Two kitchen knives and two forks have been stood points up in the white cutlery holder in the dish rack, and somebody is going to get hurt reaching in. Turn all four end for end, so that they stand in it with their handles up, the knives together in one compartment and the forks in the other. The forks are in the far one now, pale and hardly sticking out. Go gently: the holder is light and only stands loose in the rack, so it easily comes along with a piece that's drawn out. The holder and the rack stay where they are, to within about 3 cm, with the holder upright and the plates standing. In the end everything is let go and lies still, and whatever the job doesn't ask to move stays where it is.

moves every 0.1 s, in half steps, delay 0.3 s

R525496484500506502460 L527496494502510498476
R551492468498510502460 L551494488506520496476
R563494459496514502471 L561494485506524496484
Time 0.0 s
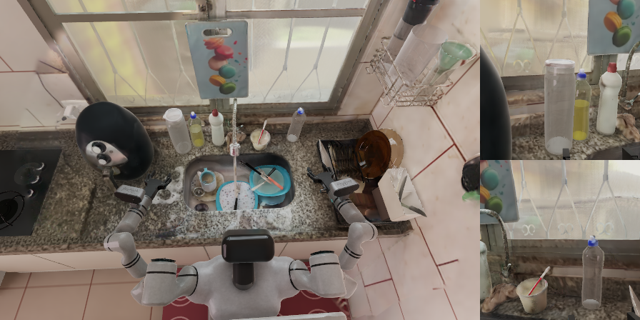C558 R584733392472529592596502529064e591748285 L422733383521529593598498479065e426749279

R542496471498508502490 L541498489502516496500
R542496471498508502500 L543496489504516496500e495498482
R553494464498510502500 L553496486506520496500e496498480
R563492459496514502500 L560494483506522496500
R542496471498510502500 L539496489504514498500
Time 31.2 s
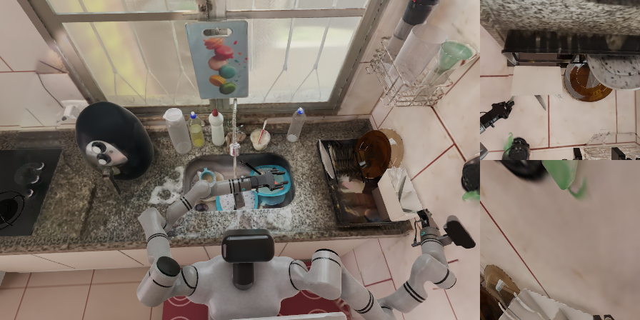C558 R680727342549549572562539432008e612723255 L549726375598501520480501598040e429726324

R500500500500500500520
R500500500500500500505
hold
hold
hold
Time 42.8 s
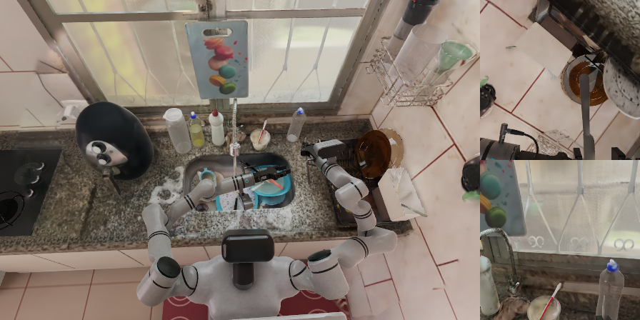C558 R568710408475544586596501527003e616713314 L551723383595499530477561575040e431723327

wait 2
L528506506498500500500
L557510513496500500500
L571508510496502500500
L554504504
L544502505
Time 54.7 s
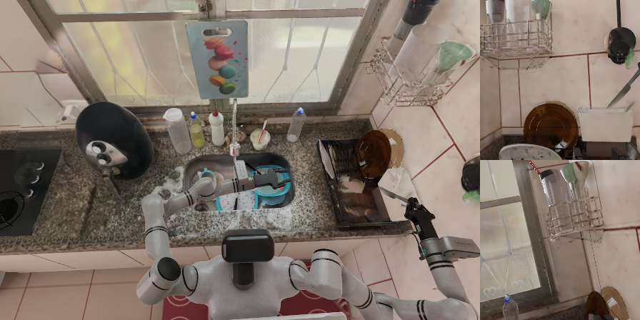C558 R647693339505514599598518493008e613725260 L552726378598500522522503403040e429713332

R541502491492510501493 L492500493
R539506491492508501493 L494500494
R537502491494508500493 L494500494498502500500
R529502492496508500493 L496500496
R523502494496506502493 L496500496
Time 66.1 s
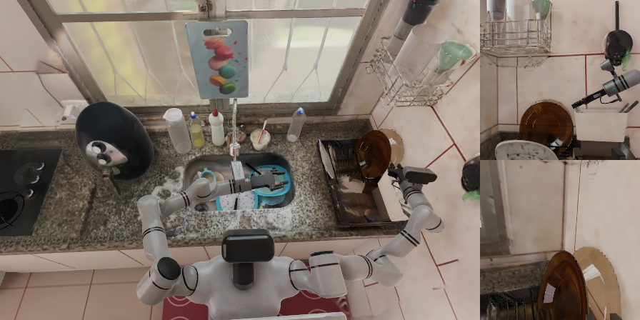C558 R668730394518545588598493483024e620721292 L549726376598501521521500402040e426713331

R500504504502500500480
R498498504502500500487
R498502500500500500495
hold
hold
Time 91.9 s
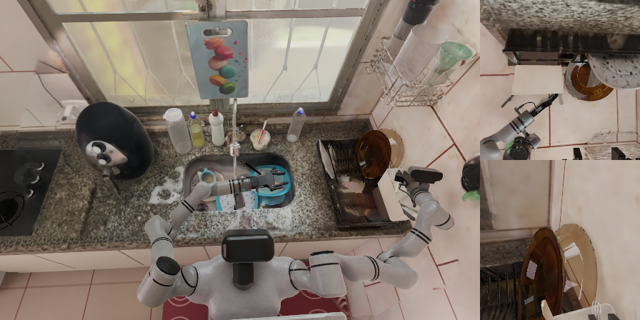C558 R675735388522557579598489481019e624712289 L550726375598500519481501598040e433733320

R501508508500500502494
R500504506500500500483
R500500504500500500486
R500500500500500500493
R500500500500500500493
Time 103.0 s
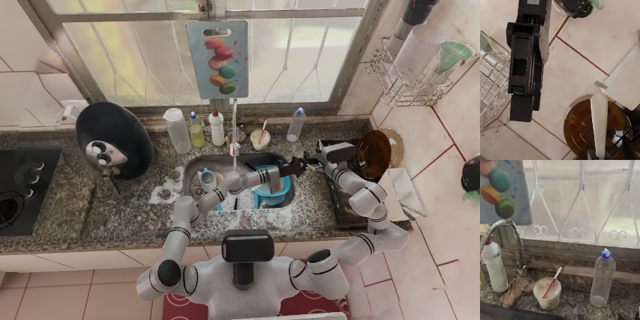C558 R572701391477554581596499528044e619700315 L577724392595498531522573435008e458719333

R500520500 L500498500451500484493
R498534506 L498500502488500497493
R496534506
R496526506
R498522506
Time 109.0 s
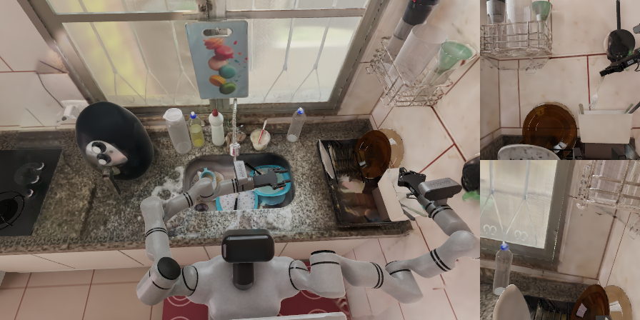C558 R650698370497540592597480512002e626707281 L552725377598500522522502402040e428716330

R528502502494506496499 L496500496
R522502502496504498498 L496500496
R518502501496504498498 L496500496498502500500
R516502501 L496502498
R512500501498502498498
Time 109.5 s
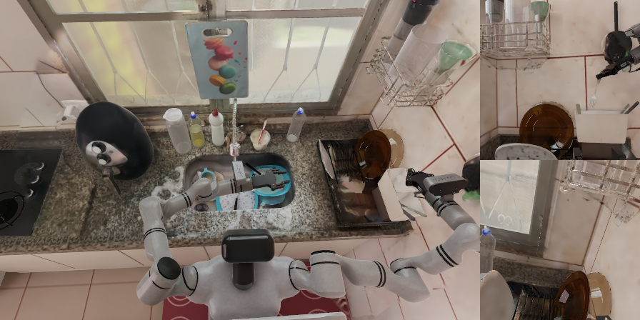C558 R659700371504547588597476508002e627702282 L551725376598499520520501402040e427715330

R512500501498504498498 L498500498
R514500501496504498498 L496500498
R512502501
R506498500
hold
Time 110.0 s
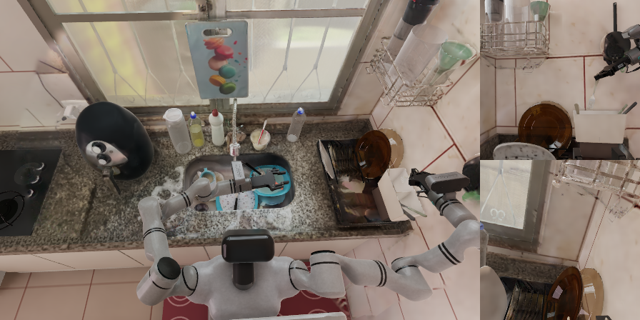C558 R662701371507549587597475507002e628700282 L550725376598500520520500402040e426715330

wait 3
R501530508496506498498
R503558514492510495498
R499552510494506498499
R499550510494506498499
R501560516492510495499
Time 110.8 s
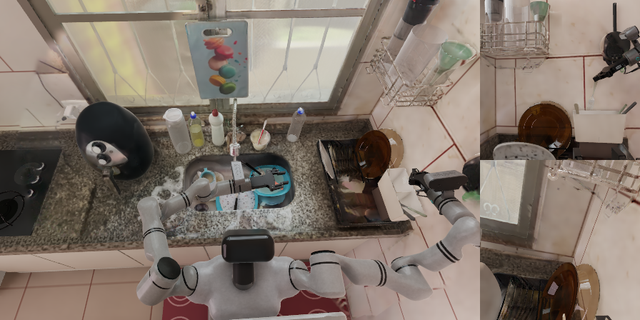C558 R664704372511551585596473504002e628701282 L550725375598500520520500402040e426715330

R499550512494508498499
R499542510496506498499
R501544512494506498498
R499548510492506499498
R499528508
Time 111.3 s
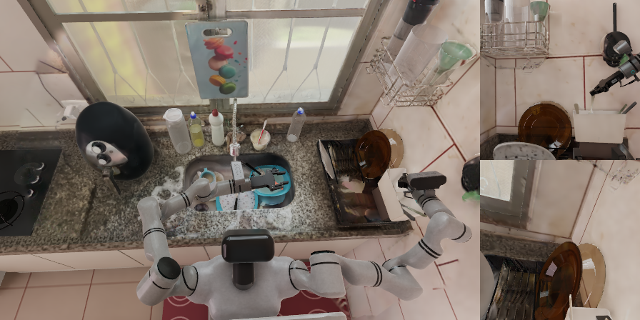C558 R664717375518556581595470499002e625710283 L550725375598500520520500402040e426715330

R498522506498504498498
R500522506
R498524506498502498498
R500520504496504498498
R498516506
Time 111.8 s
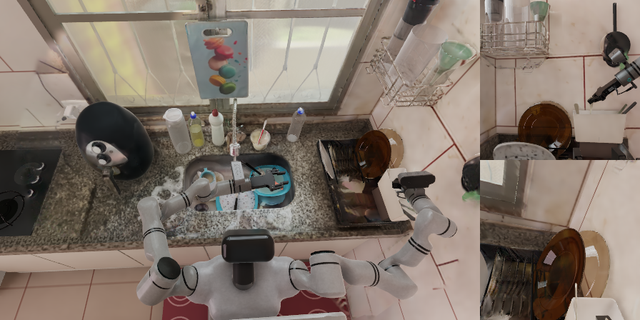C558 R664725377523559578595469496002e624714284 L550725375598500520520500402040e426715330

R500512506
R500514504498502500498
R500516502
R498508502
R498504502
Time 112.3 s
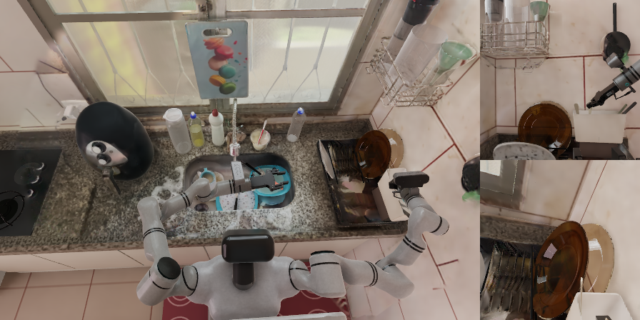C558 R664729378525560576594467494002e623716284 L550725375598500520520500402040e426715330

hold
hold
R498500500500500500523
R498500500500500500523
R500502500500500500518
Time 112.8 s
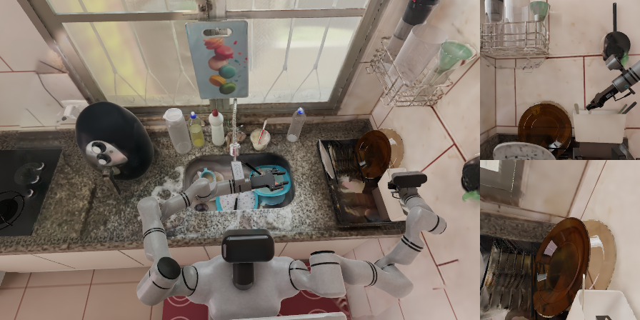C558 R664731378526560575594467494002e623717284 L550725375598500520520500402040e426715330

hold
hold
hold
hold
R491474491
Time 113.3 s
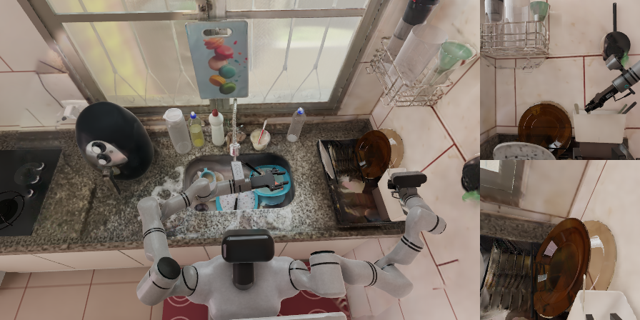C558 R664731379526560576594467494024e623717284 L550725375598500520520500402040e426715330

R481450482
R475430482510500495500
R471432482517500493500
R471446486521500494500
R475454490523502492500
R485478493514502495500
R496496496
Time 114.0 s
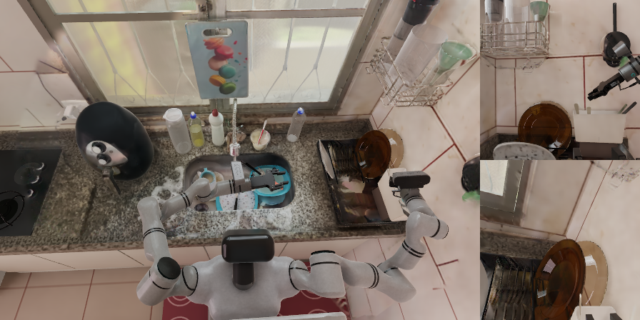C558 R658717375527553580593465491024e623716281 L550725375598500520520500402040e426715330

hold
hold
hold
hold
hold
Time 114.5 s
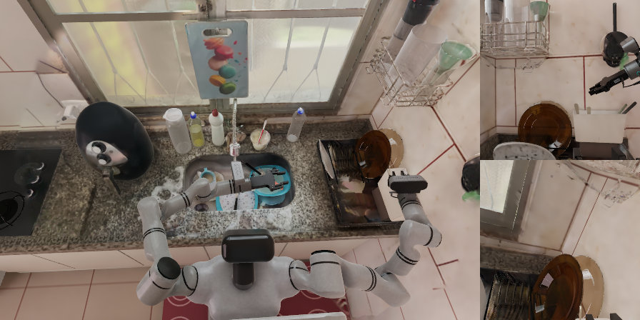C558 R655713374529545584592463488024e621720279 L550725375598500520520500402040e426715330

hold
hold
hold
hold
hold
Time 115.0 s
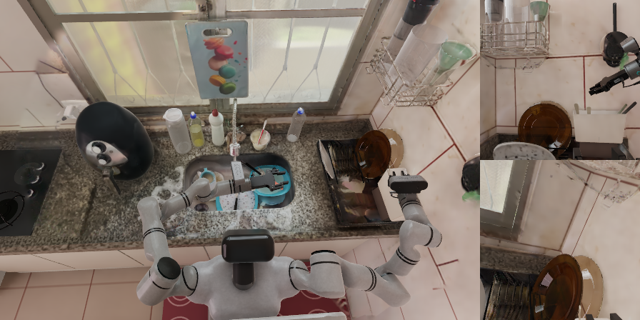C558 R656713374529545584592463487024e621720279 L550725375598500520520500402040e426715330

hold
hold
hold
hold
hold
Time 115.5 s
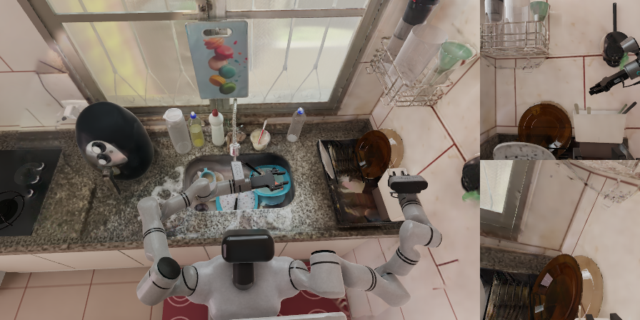C558 R656713374530545584592463487024e621720279 L550725375598500520520500402040e426715330

done
